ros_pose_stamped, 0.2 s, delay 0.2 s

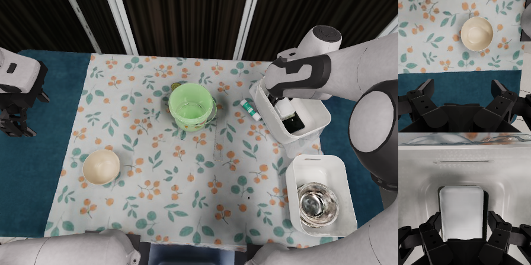R 552 -277 49, -1 1 -100, 47 -88 -1, 68. L 311 401 288, -5 1 -100, -100 1 5, 85. Camera 80 7 838, 37 1 -93, 8 -100 2
right_pose: {position: {x: 0.5515, y: -0.2774, z: 0.0489}, orientation: {x: -0.971, y: -0.240, z: 0.003, w: 0.004}}
right_gripper: {position: 0.0678}
left_pose: {position: {x: 0.3110, y: 0.4015, z: 0.2882}, orientation: {x: 0.703, y: -0.710, z: -0.019, w: 0.014}}
left_gripper: {position: 0.0849}

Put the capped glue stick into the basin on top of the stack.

right_pose: {position: {x: 0.5502, y: -0.2775, z: 0.0682}, orientation: {x: -0.971, y: -0.241, z: 0.002, w: 0.004}}
right_gripper: {position: 0.0682}
left_pose: {position: {x: 0.3275, y: 0.3861, z: 0.2775}, orientation: {x: 0.691, y: -0.722, z: -0.015, w: 0.022}}
left_gripper: {position: 0.0600}
